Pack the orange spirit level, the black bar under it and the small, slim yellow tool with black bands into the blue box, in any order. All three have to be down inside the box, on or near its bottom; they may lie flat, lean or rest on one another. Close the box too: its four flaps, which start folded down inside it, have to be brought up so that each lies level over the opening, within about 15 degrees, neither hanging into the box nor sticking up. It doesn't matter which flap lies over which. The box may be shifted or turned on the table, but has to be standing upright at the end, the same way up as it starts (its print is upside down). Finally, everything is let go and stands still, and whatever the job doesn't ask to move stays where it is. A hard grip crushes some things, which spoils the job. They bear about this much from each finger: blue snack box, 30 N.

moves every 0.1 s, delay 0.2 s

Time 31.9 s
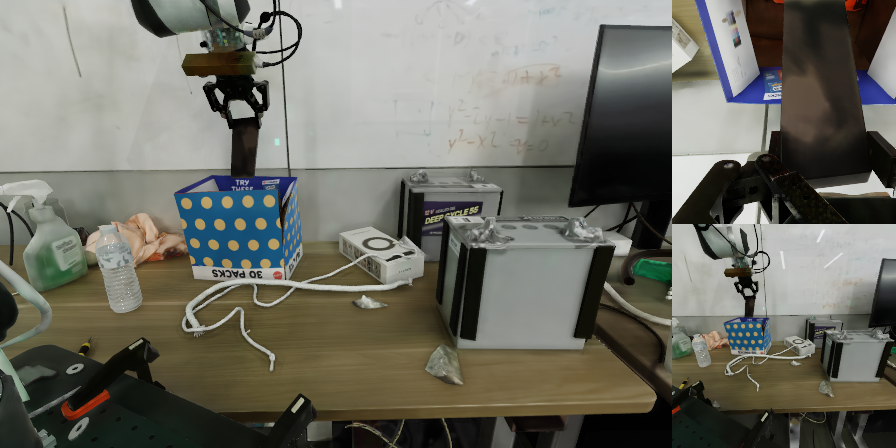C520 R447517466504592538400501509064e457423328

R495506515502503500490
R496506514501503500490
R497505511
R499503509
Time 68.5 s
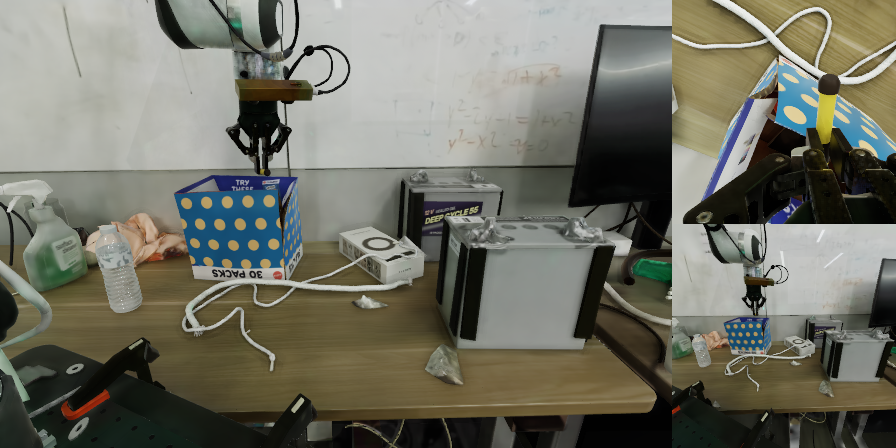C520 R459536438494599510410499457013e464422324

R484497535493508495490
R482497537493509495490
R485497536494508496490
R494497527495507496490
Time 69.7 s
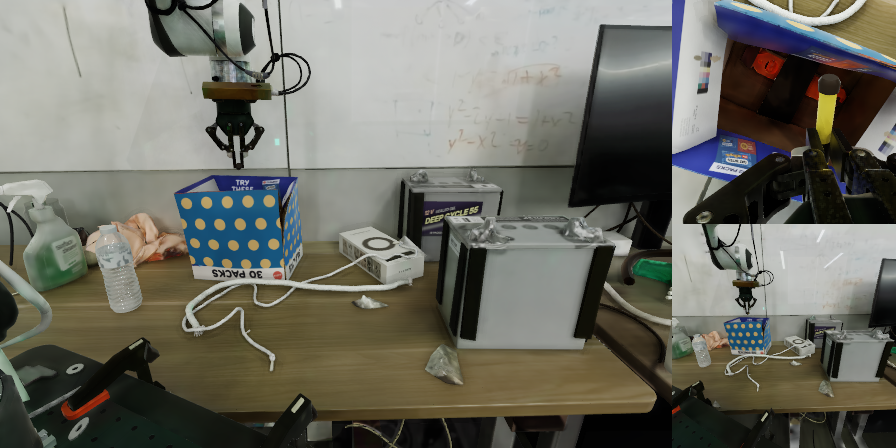C520 R441538461497600503404497474013e459439344

R510492506497502496490
R510492505497502495490
R511492503497502495490
R513492500497501495490
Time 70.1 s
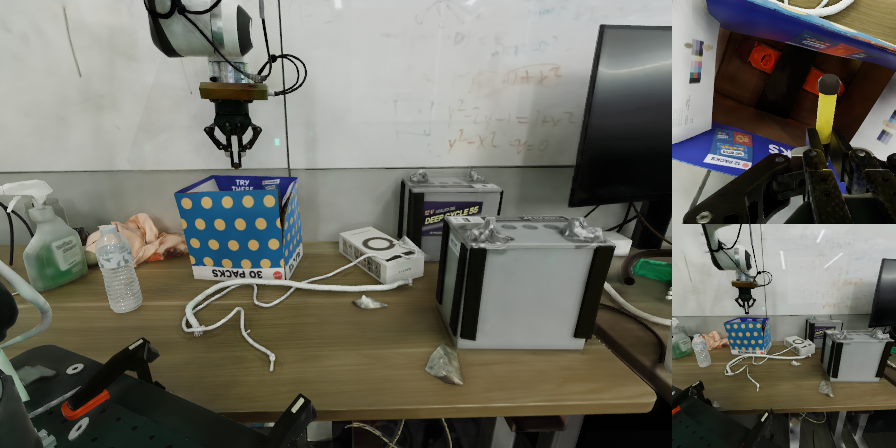C520 R439538463496600502403497475013e458442347

R515492499498501496490
R516491497498501496490
R517491497498501496490
R516491496498501496490
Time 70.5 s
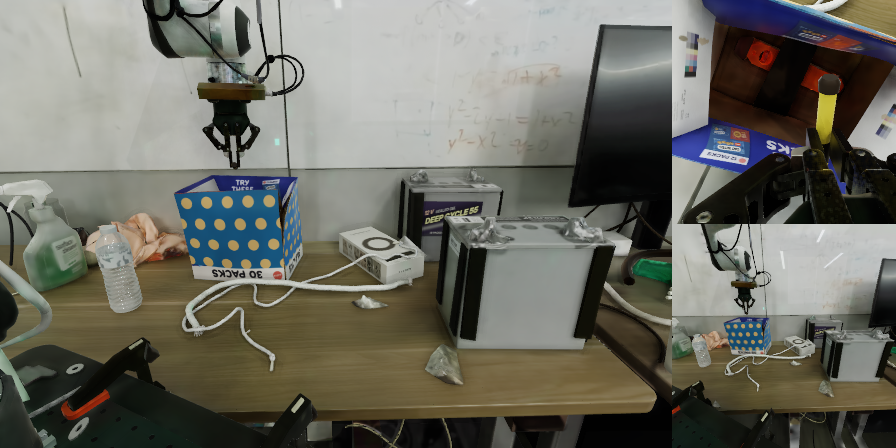C520 R439538465497600502403497476013e457444348

R513492497498500497490
R509494497
R505497497
R502499498
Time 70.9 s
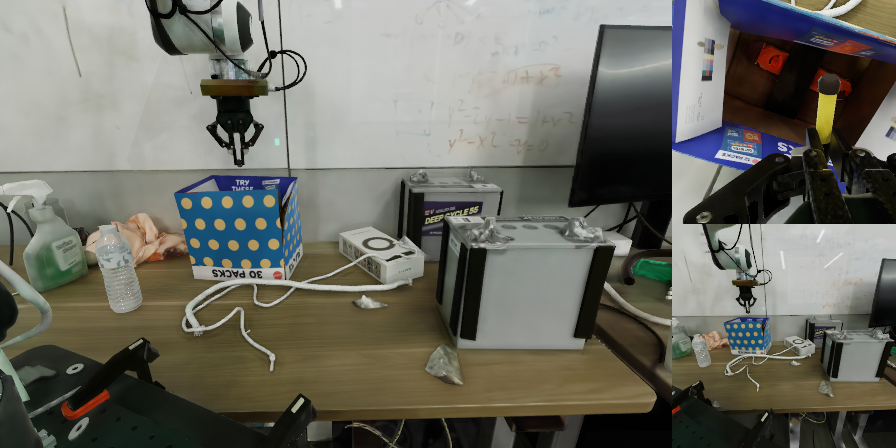C520 R442536464500600500403500477013e457444348

R500500498
R499500498
R498500498
R498500498
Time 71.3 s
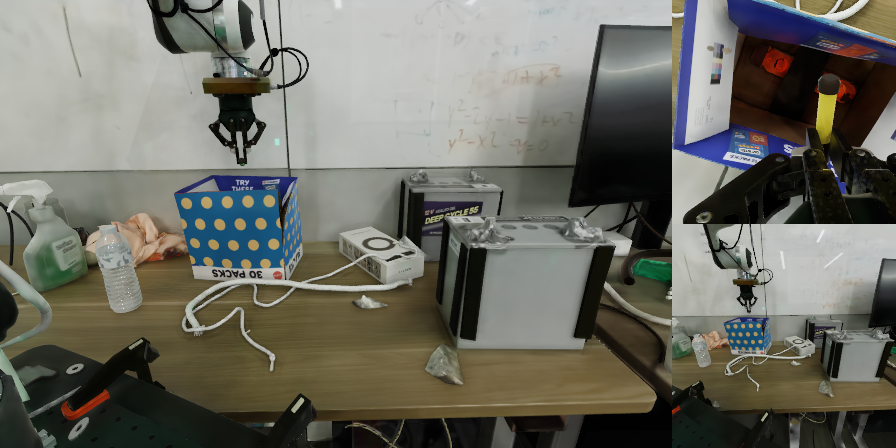C520 R443536464500600500403500477013e457444348

R498500498
hold
hold
hold
hold
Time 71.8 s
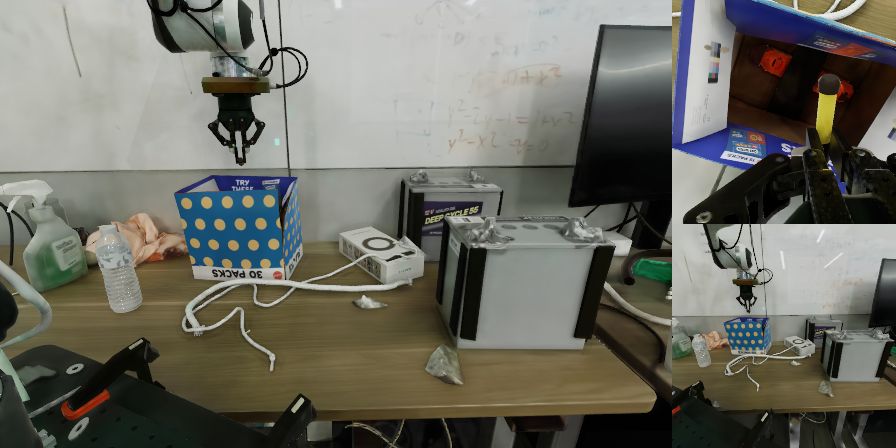C520 R442536464500600500403500477013e458444348

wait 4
R498513502500500499490
R494528503498500499490
R491542505
R488552508497501499490
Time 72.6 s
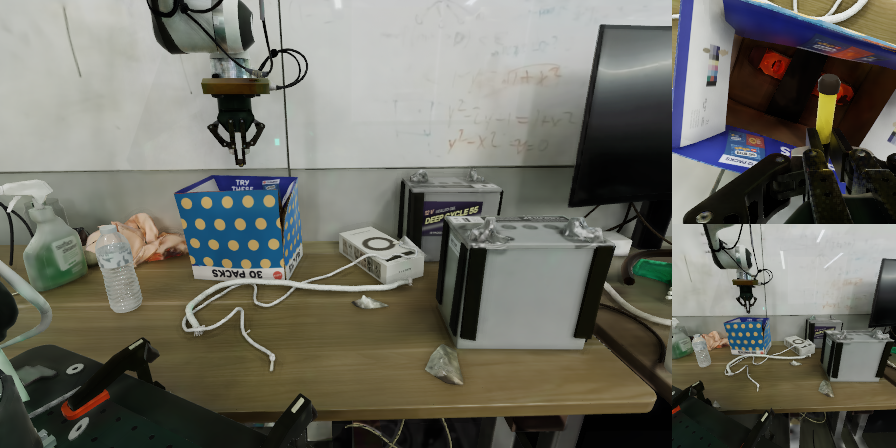C520 R442537463500600498403500476013e457445348

R487556512498501499490
R487555516498502498490
R486554519499503498490
R490553520500503499490
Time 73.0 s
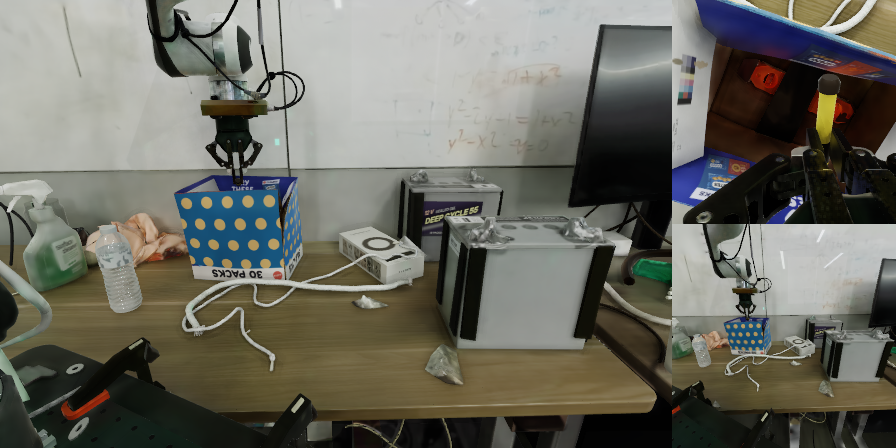C520 R439553461501600493403499474013e456452352

R493553518501503499490
R497554517502503499490
R499554516502503499490
R499543512503503499490
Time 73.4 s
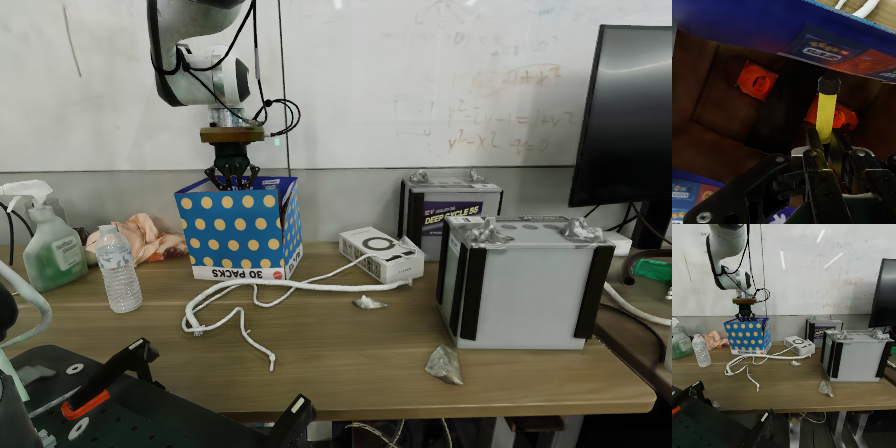C520 R437566462501600491403499474013e455460356

R498532509503503499490
R497519501503503499490
R497510493503503498490
R498503484502503498490
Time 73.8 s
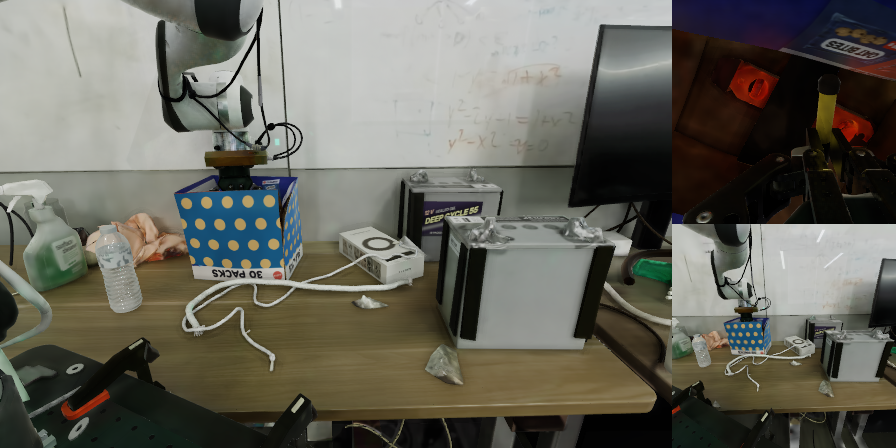C520 R437576462501600491403498474013e455464358

R500497476502502498490
R503487478501502498490
R504480483501502498490
R503475489501503498490
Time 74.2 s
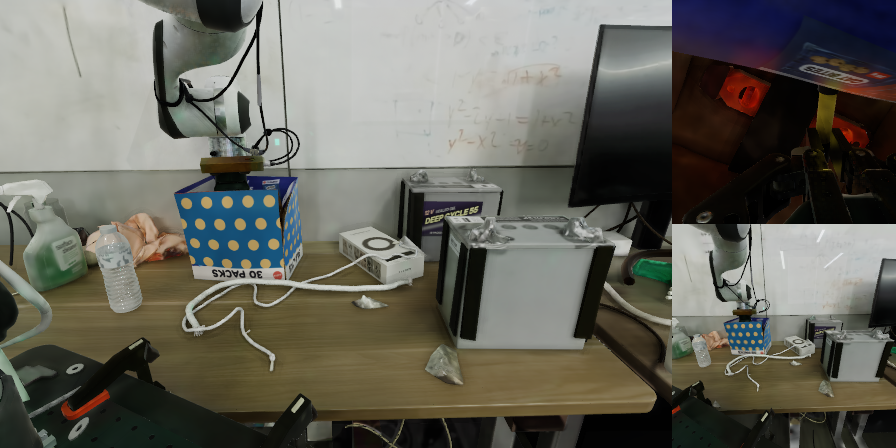C520 R436577458501600492403499474013e456461356

R501474494502503499490
R499477500501503500490
R498480503501503500490
R498482513500503501490
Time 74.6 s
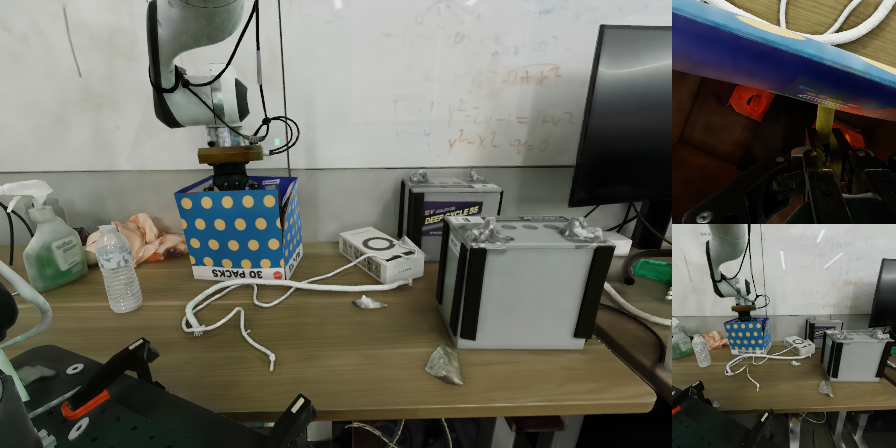C520 R437570457503600493404501474013e456455354

R497484521499503501490
R497477527499503501490
R494473532499503501490
R491469527499502502490
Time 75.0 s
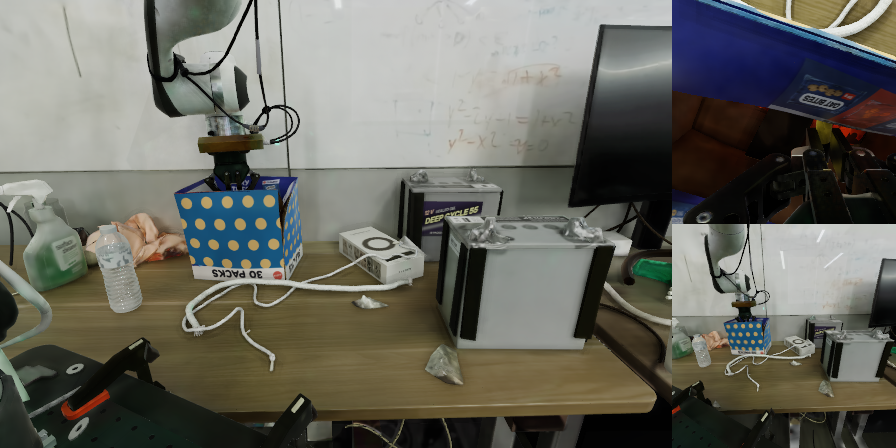C520 R439564460504600494403502475013e455454354

R490468521498501503490
R491468508498501503490
R492468497499501503490
R493474485499501503490
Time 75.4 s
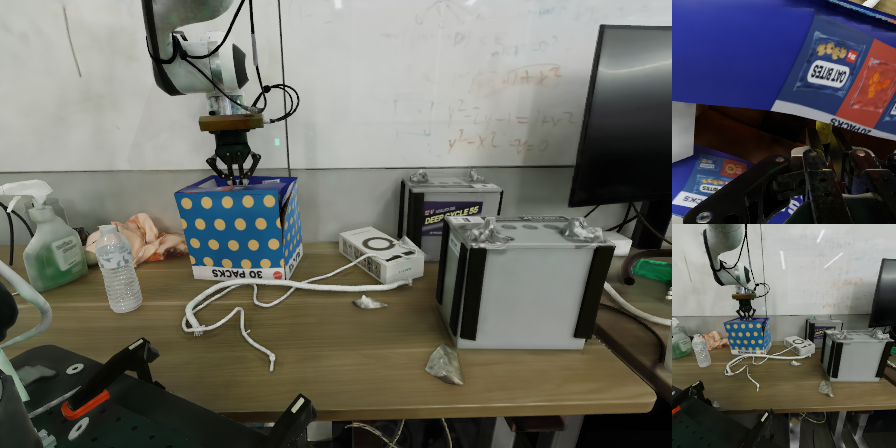C520 R439553465504600494403503476013e453454354

R494478476498501502490
R496483471498501502490
R497489475
R497494477
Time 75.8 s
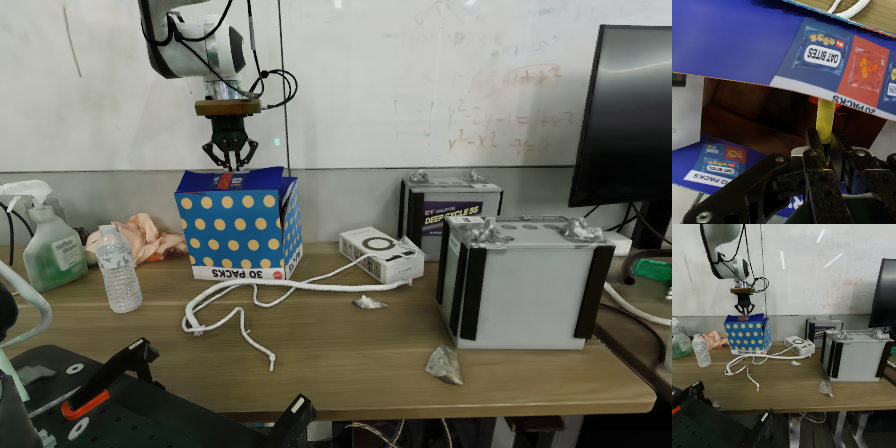C520 R438546463504600494403502475013e454450352

R496498480
R495501483500502502490
R495501484500502502490
R495501486501503503490
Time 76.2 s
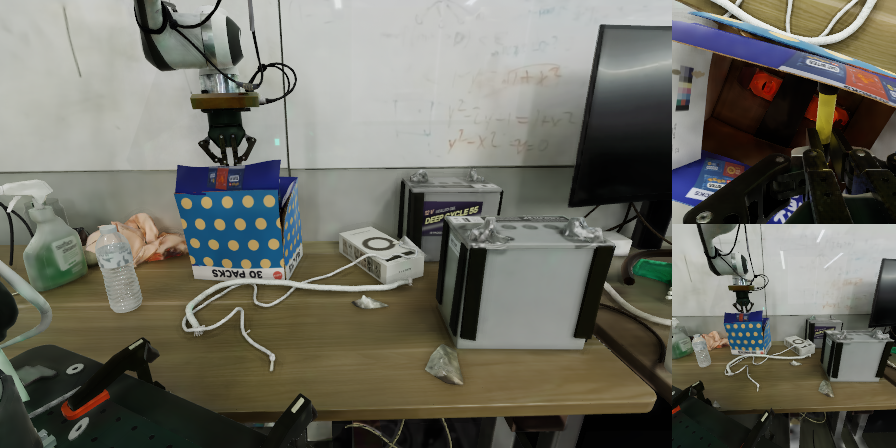C520 R438545457504600492403502474013e455444349

R494500487501503503490
R495500488501503503490
R495499490501503502490
R495498494501504502490
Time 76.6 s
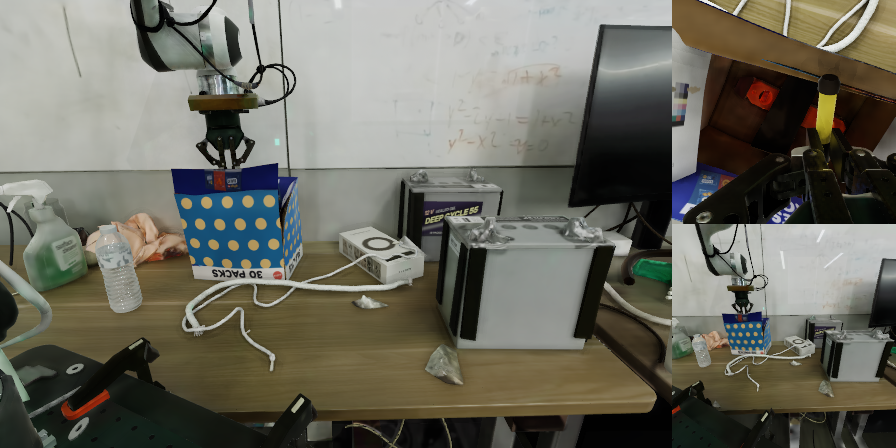C520 R438545453504600492404502473013e455442347

R494498497501504502490
R494498499502504503490
R494499500502504503490
R495499500502504503490
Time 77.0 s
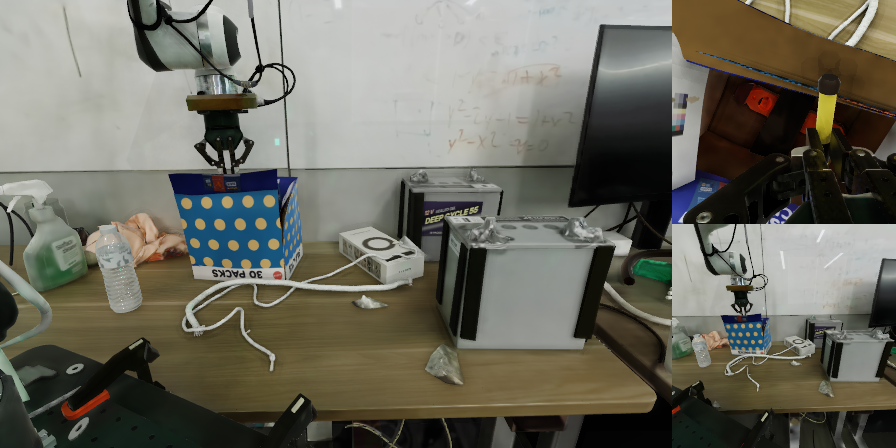C520 R438545452505600492404502473013e456440346

R496499500501503502490
R498499500
hold
hold
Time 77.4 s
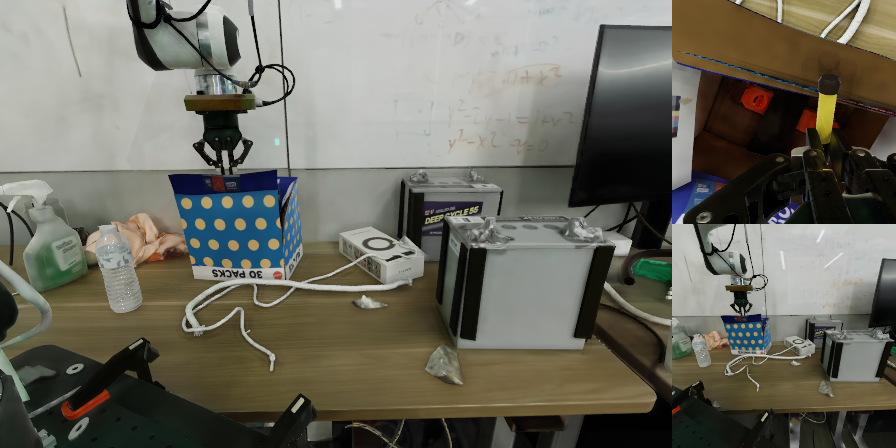C520 R437545452502600493403500476013e456439345

hold
hold
hold
hold
hold
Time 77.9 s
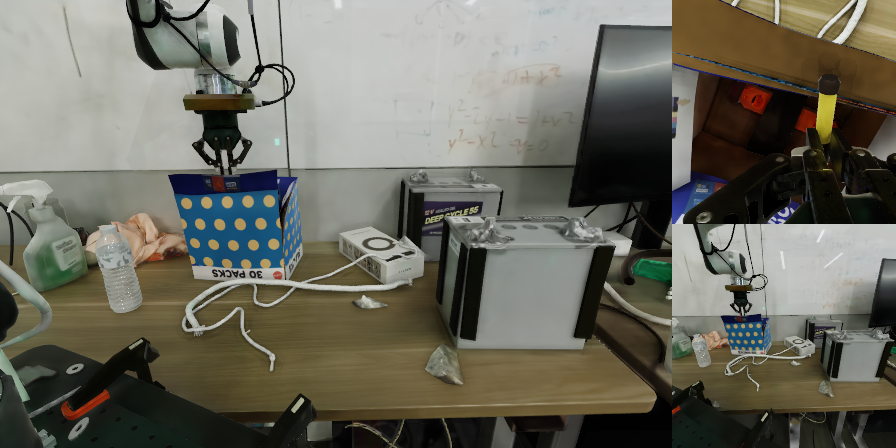C520 R437545452502600493403500477013e456439345

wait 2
R503501511502492500490
R507502521504485501490
R511503530505479502490
R514505536506477502490
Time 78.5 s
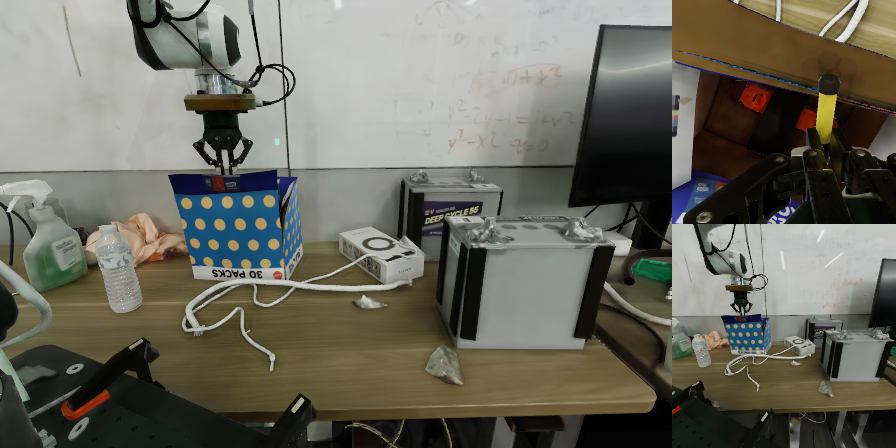C520 R437545453501600495404500473013e456439345

R512507531504461502490
R509508523503446501490
R504508516501434501490
R502506513501429501490
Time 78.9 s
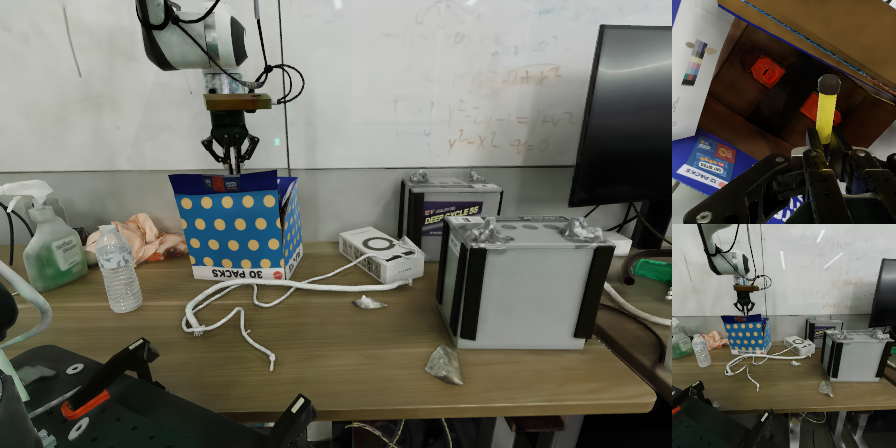C520 R440545458501600499418500443013e457441346

R501504511500427501490
R502504510500427501490
R503503508499426501490
R504503507499426501490
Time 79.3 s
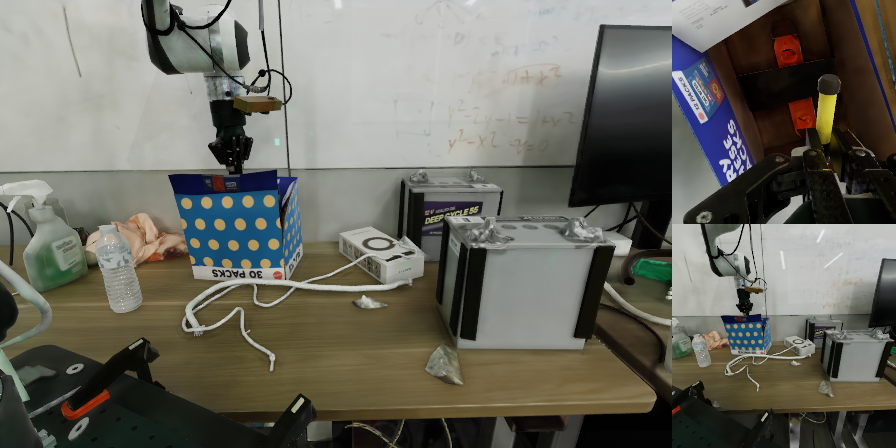C520 R440545460501600501476501403013e460444347

R505503507498426500490
R505502507498426500490
R504502507498426500490
R504502507499425501490
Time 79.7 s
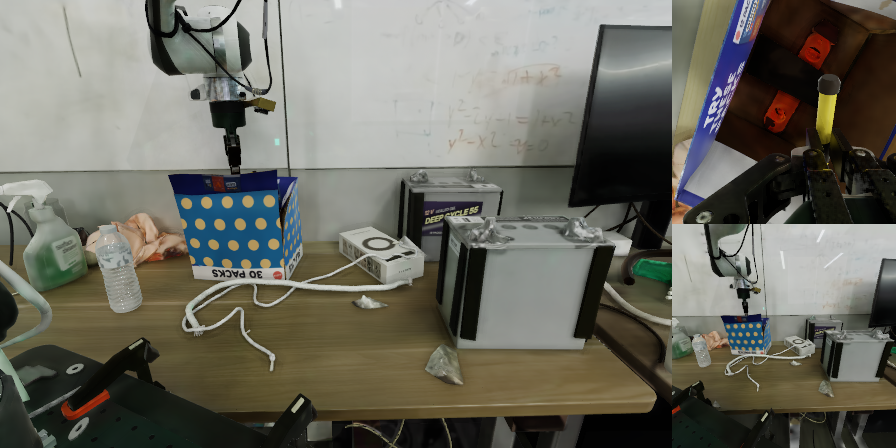C520 R441546460501600501549500413013e464446347

R503516509501447500490
R502531512504469498490
R500537512505486498490
R496544513507493498490
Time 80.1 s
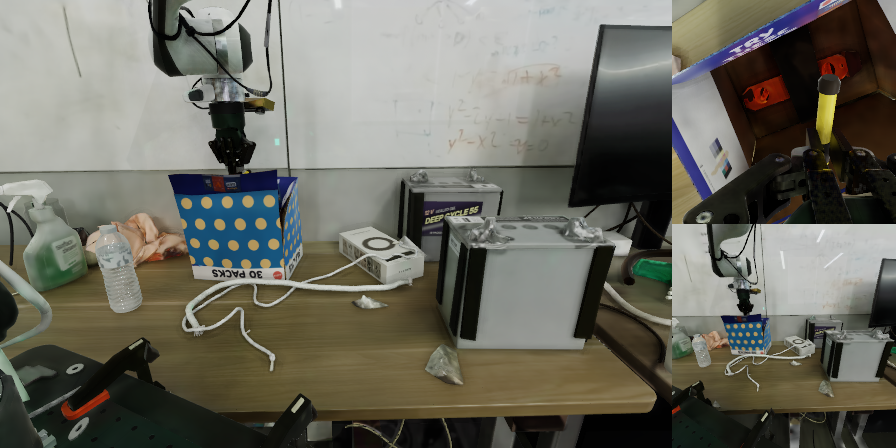C520 R441548461502600502589499455013e466448348

R496547514508496498490
R498540514508498497490
R499542511506499498490
R499543509504500499490
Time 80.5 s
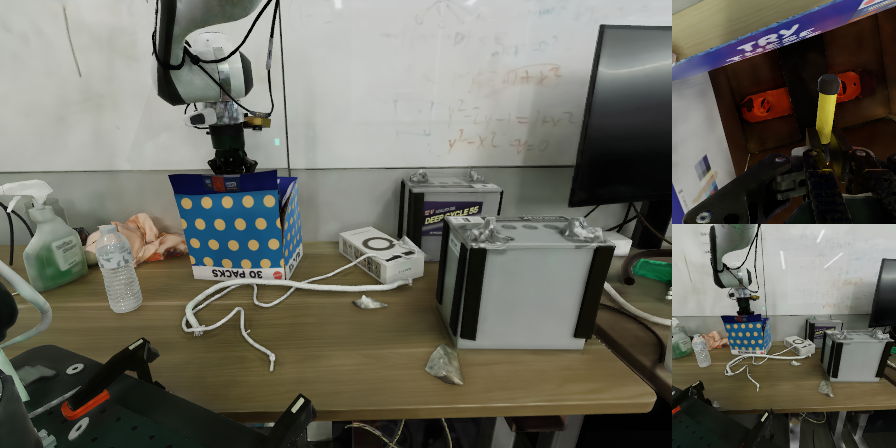C520 R439561463503600508592500460013e467453350

R500546509
R501550510
R501542513
R501532517
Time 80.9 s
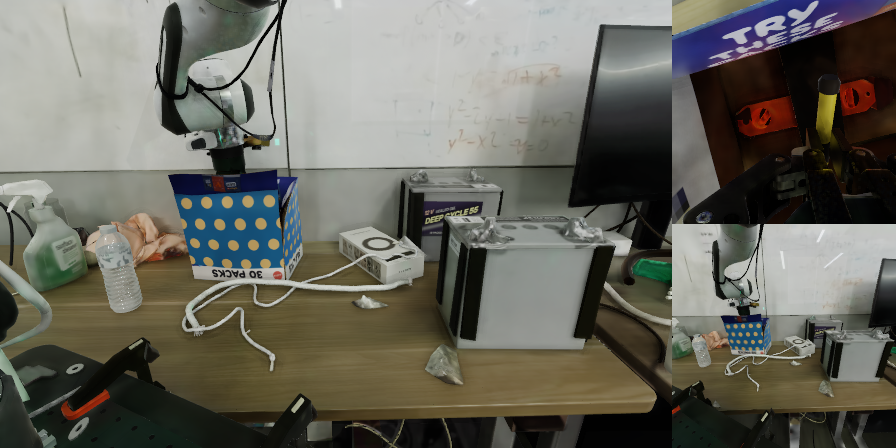C520 R439573463504599509592500461013e467458352

R501519525
R501509531
R501502535
R502499535
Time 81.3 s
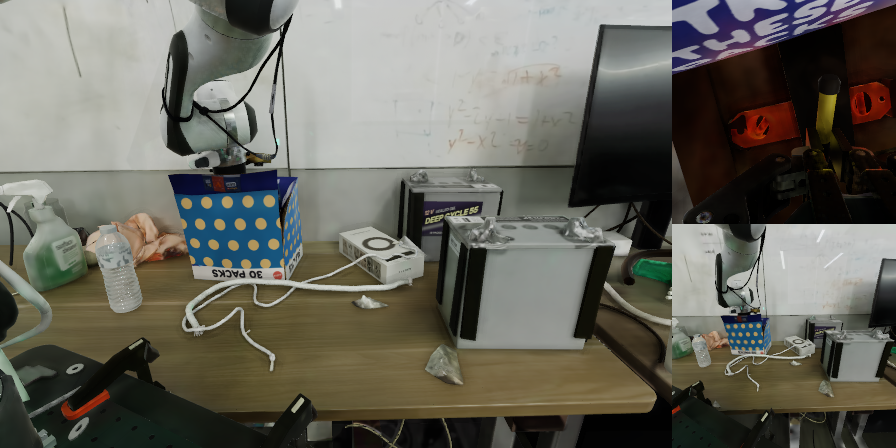C520 R439580465503599510592501460013e466463355

R503494526
R504491518
R504487510
R503484505
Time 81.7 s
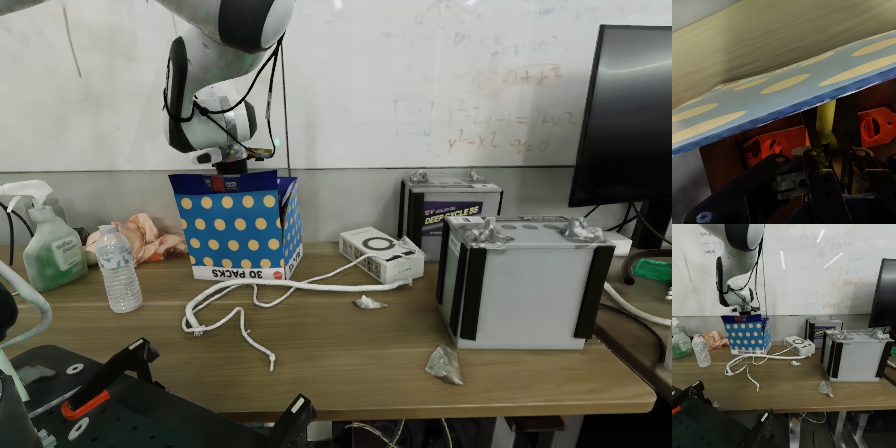C520 R439577472504599513592501460013e463466356

R502482488
R501480472
R502484471497500500490
R503478465
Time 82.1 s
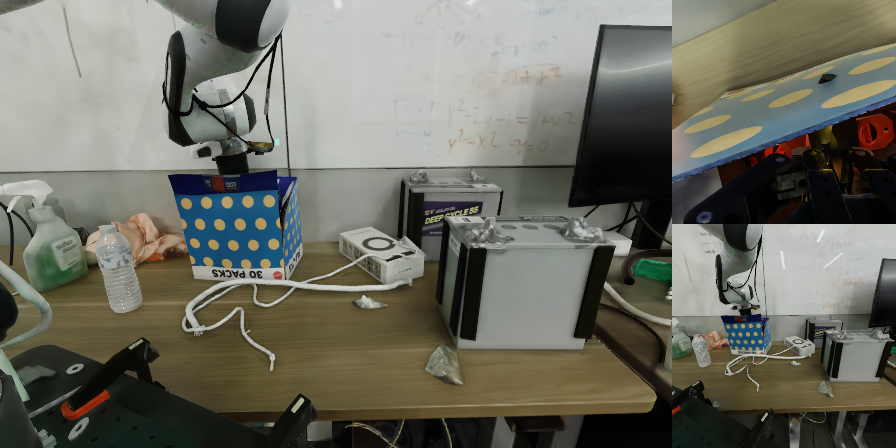C520 R439573471505599513592501461013e464463355

R502472463
R501465464
R501459465
R501453473
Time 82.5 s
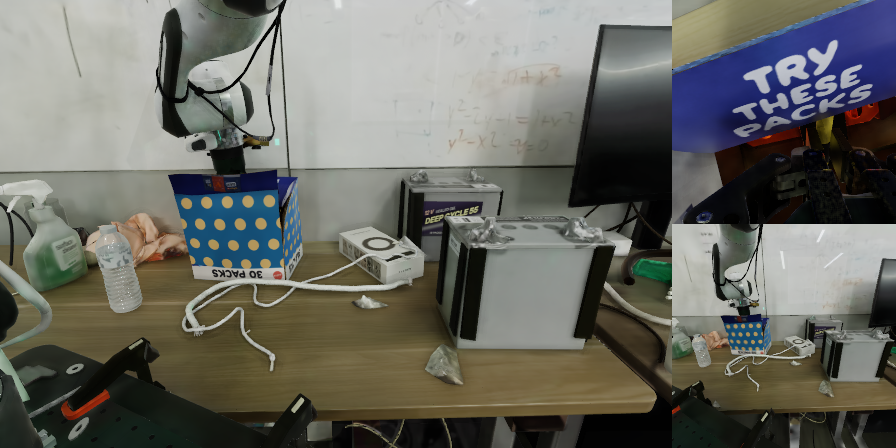C520 R439567464505599511592500461013e466455351

R501450480
R501450490
R502451498
R503456509
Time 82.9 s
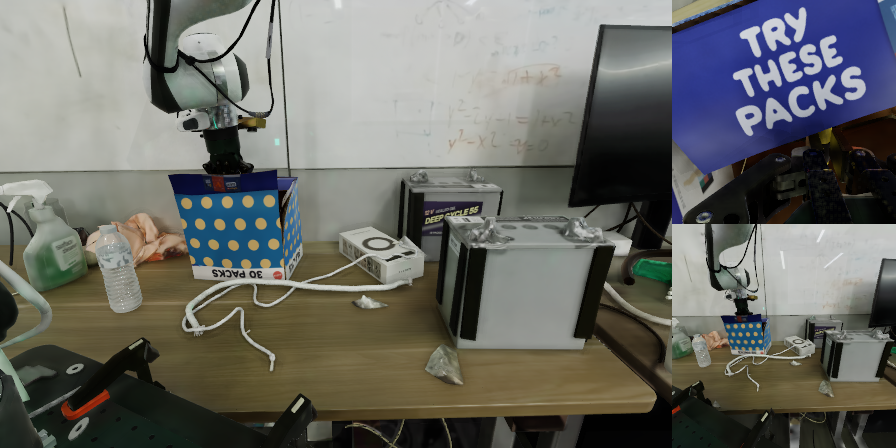C520 R438553459504599513592501460013e467445345

R503460518
R503469525
R502479528
R500487527
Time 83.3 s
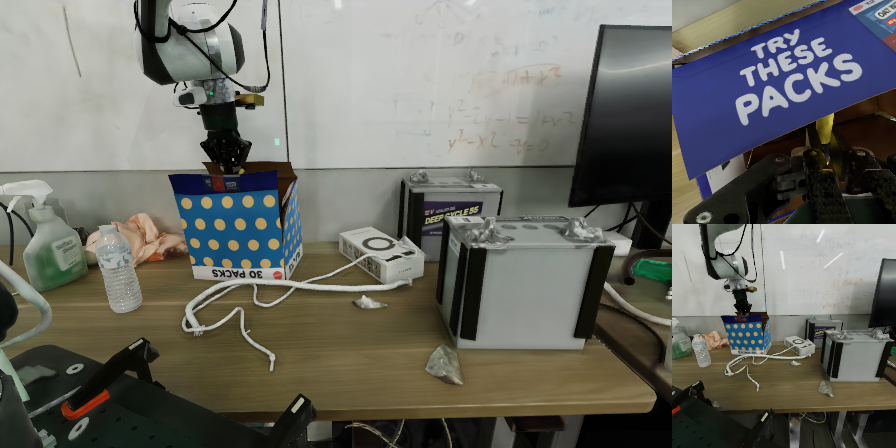C520 R439543462506599513591500459013e466441343

R499495525498499501490
R500500521497499502490
R501503518497499502490
R502504517497499502490
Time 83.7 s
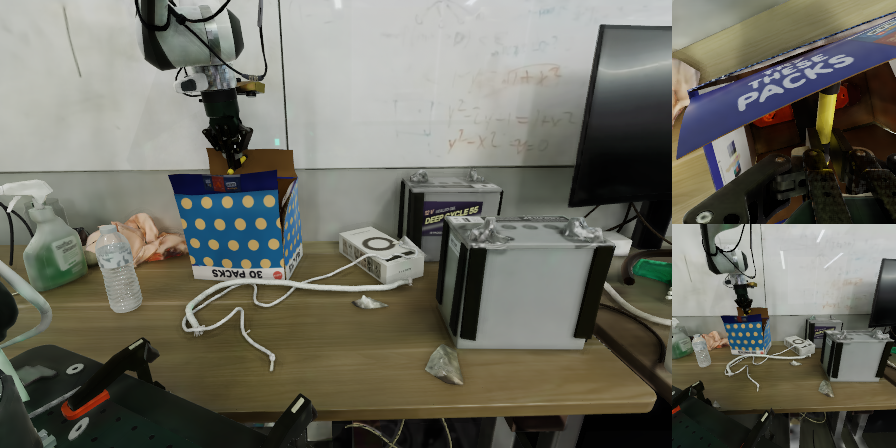C520 R439538467506599513592500460013e464443345

R502504517
R502504518
R502504518
R501504515
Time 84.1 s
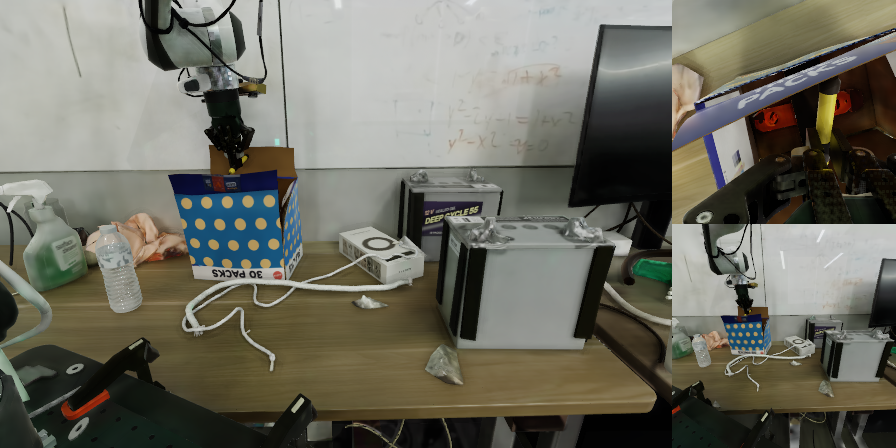C520 R439539470506599513592500460013e463447348

R502504511
R502503508
R503503506
R503502506
